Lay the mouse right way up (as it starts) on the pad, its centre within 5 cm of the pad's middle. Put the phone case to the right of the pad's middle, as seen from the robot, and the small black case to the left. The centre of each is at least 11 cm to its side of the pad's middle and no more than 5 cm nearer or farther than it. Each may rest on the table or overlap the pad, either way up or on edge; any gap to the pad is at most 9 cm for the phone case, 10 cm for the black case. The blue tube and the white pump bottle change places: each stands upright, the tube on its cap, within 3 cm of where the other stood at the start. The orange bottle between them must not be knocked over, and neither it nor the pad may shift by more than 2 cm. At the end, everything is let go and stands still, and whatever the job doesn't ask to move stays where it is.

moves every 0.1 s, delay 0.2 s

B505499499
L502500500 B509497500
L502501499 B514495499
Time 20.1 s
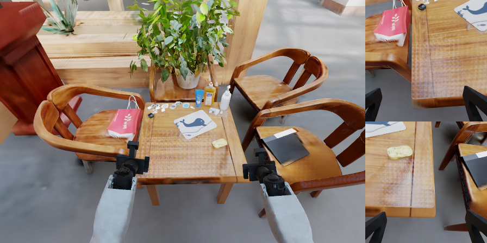C545 R581686361507563578599487502089e573652211 L444679368496560580599513495089e446652216 E500547

L502501499 B517494499
L502500500 B519493500
L502500500 B519493500
B519492499
B519492500
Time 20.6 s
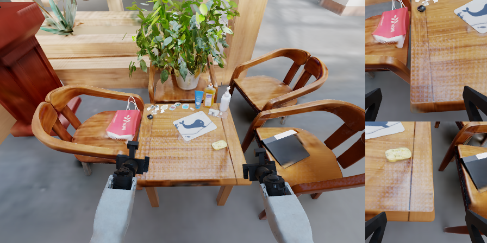C545 R581686361507563578599487502089e573652211 L444679368496560580599513495089e446652216 E500547

B519492500
B519493500
B519493500
B518493500
B518492500
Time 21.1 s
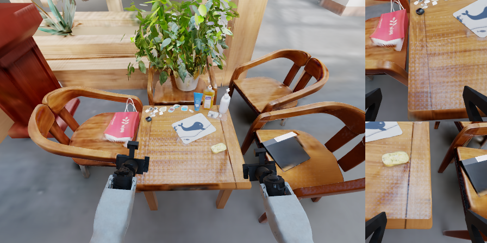C545 R581686361507563578599487502089e573652211 L444679368496560580599513495089e446652216 E500547

B518492500
B519492500
B519493500
B519493499
B519493500
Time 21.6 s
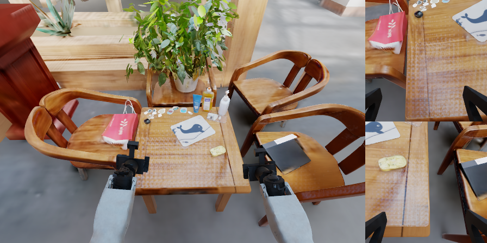C545 R581686361507563578599487502089e573652211 L444679368496560580599513495089e446652216 E500547

B519492500
B519492500
B519492500
B518492500
B518493500
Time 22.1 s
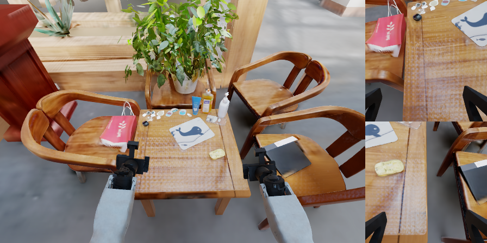C545 R581686361507563578599487502089e573652211 L444679368496560580599513495089e446652216 E500547

B518493500
B519493500
B519493500
B519492500
B519492500
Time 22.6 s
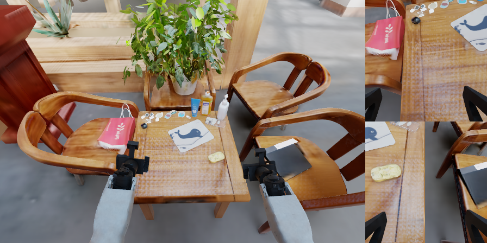C545 R581686361507563578599487502089e573652211 L444679368496560580599513495089e446652216 E500547

B519492500
B519492500
B519493500
B519493500
B518493500
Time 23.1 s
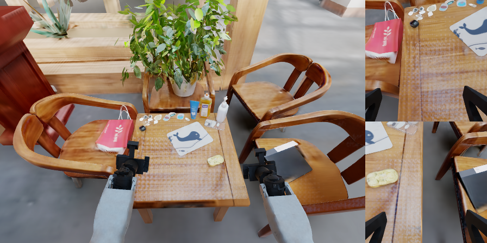C545 R581686361507563578599487502089e573652211 L444679368496560580599513495089e446652216 E500547

B518492500
B518492499
B519492500
B519493500
B519493500
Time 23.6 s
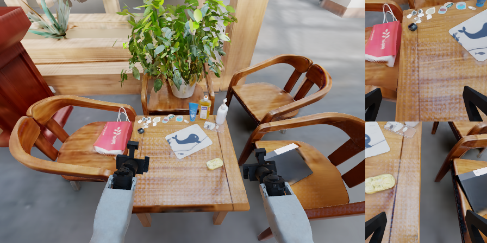C545 R581686361507563578599487502089e573652211 L444679368496560580599513495089e446652216 E500547

B519493500
B518492500
B518492500
B519492500
B519492500
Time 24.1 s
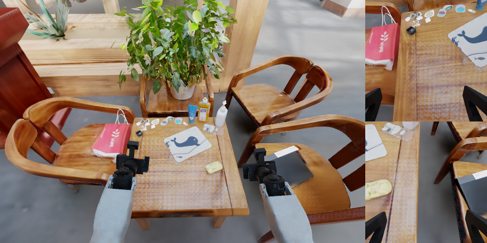C545 R581686361507563578599487502089e573652211 L444679368496560580599513495089e446652216 E500547

B519493500
B519493500
B519493500
B519493500
B519492500
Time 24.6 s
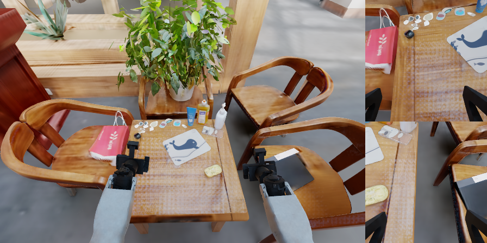C545 R581686361507563578599487502089e573652211 L444679368496560580599513495089e446652216 E500547

B518492500
B518492500
B518492500
B519493500
B519493500
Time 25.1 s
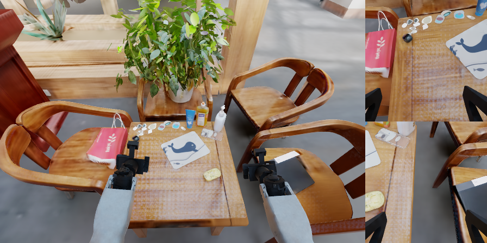C545 R581686361507563578599487502089e573652211 L444679368496560580599513495089e446652216 E500547

B519493500
B519492500
B519492500
B519492500
B519493500
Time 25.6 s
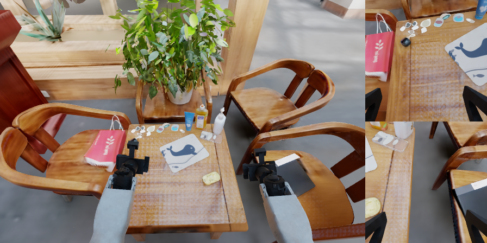C545 R581686361507563578599487502089e573652211 L444679368496560580599513495089e446652216 E500547

B518493500
B518493500
B518492500
B519492500
B519492500
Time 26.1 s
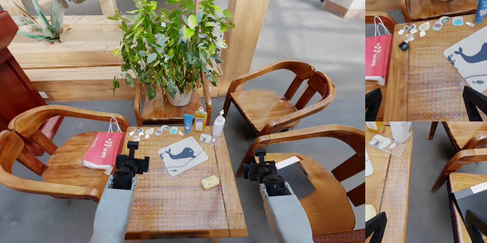C545 R581686361507563578599487502089e573652211 L444679368496560580599513495089e446652216 E500547

B519492500
B519493500
B519493500
B519493500
B519493500
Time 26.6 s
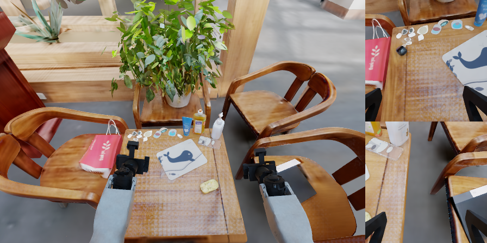C545 R581686361507563578599487502089e573652211 L444679368496560580599513495089e446652216 E500547

B519492500
B518492500
B518492500
B518492500
B519493500
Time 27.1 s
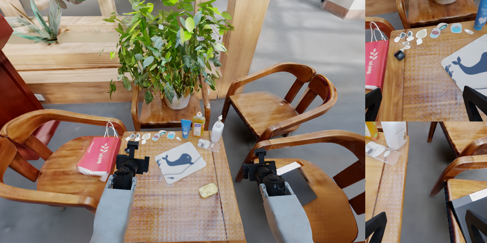C545 R581686361507563578599487502089e573652211 L444679368496560580599513495089e446652216 E500547

B519493500
B519493500
B519493500
B519492500
B519492500
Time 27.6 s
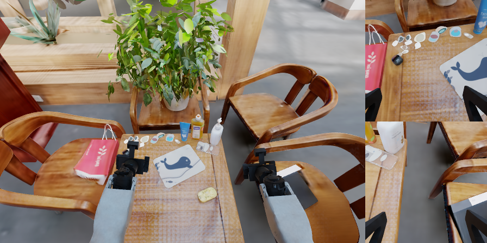C545 R581686361507563578599487502089e573652211 L444679368496560580599513495089e446652216 E500547

B519492500
B519492500
B518493500
B518493500
B518493500
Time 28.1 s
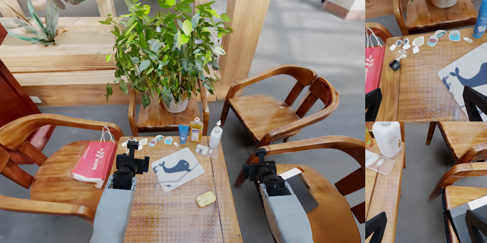C545 R581686361507563578599487502089e573652211 L444679368496560580599513495089e446652216 E500547

B519492500
B519492500
B519492500
B519492500
B519493500
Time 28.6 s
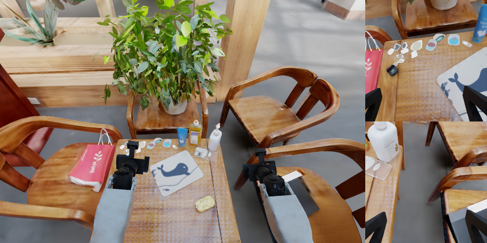C545 R581686361507563578599487502089e573652211 L444679368496560580599513495089e446652216 E500547

B519493500
B519493500
B518492500
B518492500
B518492500
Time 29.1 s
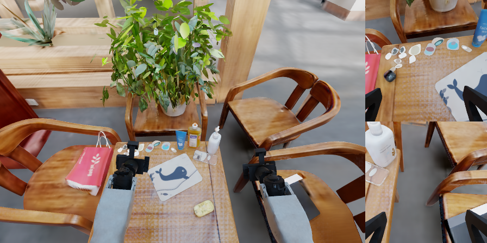C545 R581686361507563578599487502089e573652211 L444679368496560580599513495089e446652216 E500547

B519493500
B519493499
B519493500
B519492500
B519492500
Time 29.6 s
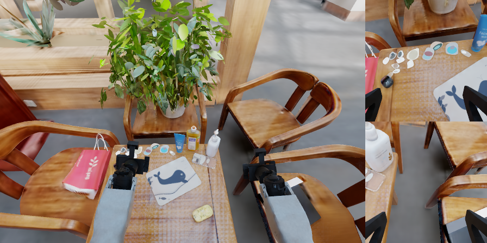C545 R581686361507563578599487502089e573652211 L444679368496560580599513495089e446652216 E500547

B519492500
B519492500
B519493500
B518493500
B518493500
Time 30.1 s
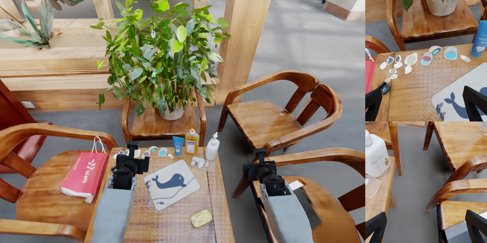C545 R581686361507563578599487502089e573652211 L444679368496560580599513495089e446652216 E500547

B518493500
B514494500
B509496500
B505497500
hold
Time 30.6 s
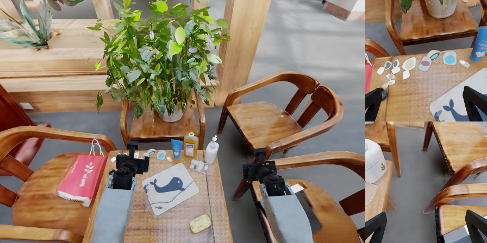C545 R581686361507563578599487502089e573652210 L444679368496560580599513495089e446652215 E500547

hold
hold
R491492505502498501491 L506501505502504498500
R481485510504497503491 L512501510504509497500
R468474518507495505487 L519502517506515495493
R458464524510493506492 L520501523508518494493
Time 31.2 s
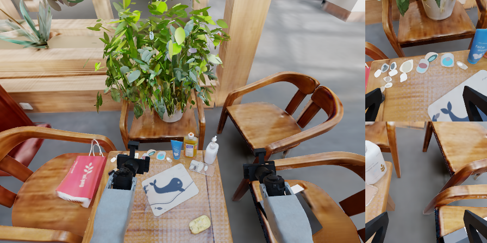C545 R580686362506562578599487502083e572652211 L446679369501558581599511491089e445652217 E500547

R453459527511493507488 L520501526508519494493
R455460526510493507492 L520501526508519494500
R456462525510493506490 L522501526509519494494
R457462525510493506494 L521501526509519494500
R466470520508495505495 L521501526508519494495
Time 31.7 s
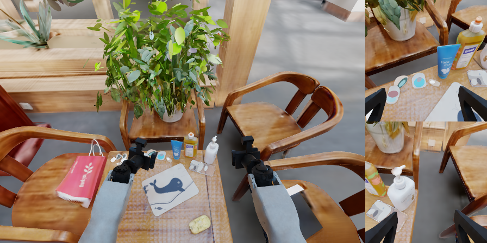C545 R560670373491549587599495512063e568652217 L459681379535545582591502460078e436650226 E500547

R474477516506496504500 L520500527508519494500
R486489508503498502500 L515498523507514495500
R495496503 L510498519505510496500
L506496511503505498500
Re505500501 L502500504
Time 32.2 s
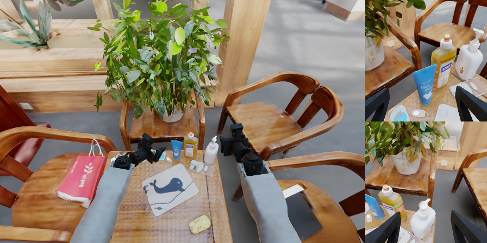C545 R547658381482538591598499519057e564652224 L470682390564529571574500433072e433645244 E500547

Re505500501 L501502499
L501501498
R502501500
hold
hold
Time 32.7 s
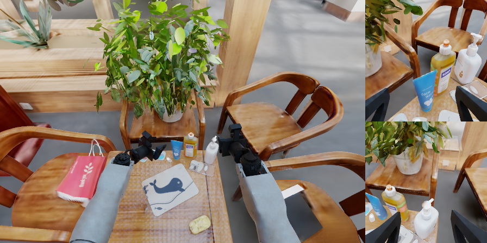C545 R545658381481538591598500520057e565652224 L471681392566527570572500431072e433644248 E500547

hold
hold
R500506500e501507501 L500507500e500507501
R501514500e501514501 L500514500e500514501
R501520500e501520501 L500520500e500520501
R500522500e500522501 L500522500e500522501
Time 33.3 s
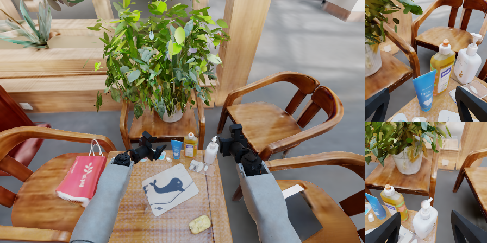C545 R546658381482538591598500520057e565652224 L471681392566527570572500431072e433645247 E500547

R499523500e500522501 L500523500e500522501
R500523500e500522501 L500523500e500522501
R500523500e500523501 L500523500e500523501
R500522500e500523501 L500523501e500523501
R500522500e500523501 L500523501e500523501
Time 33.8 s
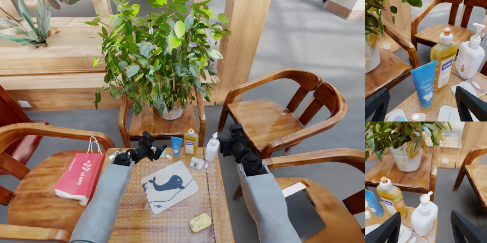C545 R546658381482538591598500520057e565652224 L471681392566527570572500431072e433644247 E500547

R500523500e500523501 L500522500e500523501
R500523500e500522500 L499522500e500523500
R500522500e500522500 L499522500e500522500
R499522500e500522500 L500522500e500522501
R499523500e500523500 L500522501e500523501
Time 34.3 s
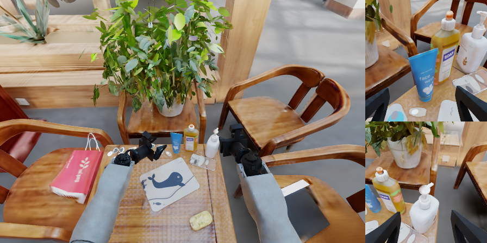C545 R546658381482538591598500520057e565652224 L471681392566527570572500431072e433644247 E500547

R500523500e500523500 L499522501e500523501
R500523500e500523500 L499522501e500523501
R500523500e500523500 L499522500e500523500
R500523500e500523500 L500522500e500522500
R500523500e500523500 L500522500e500522501
